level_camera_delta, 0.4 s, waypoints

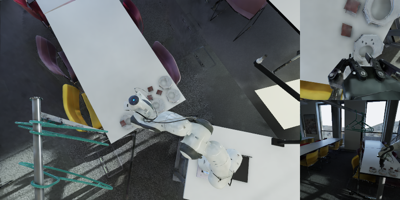R -102 1372 269, 0 100 0, 69 -1 -72, 50. Camera 1442, 0 97 26, 100 0 0

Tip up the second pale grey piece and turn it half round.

R496502501500500500500
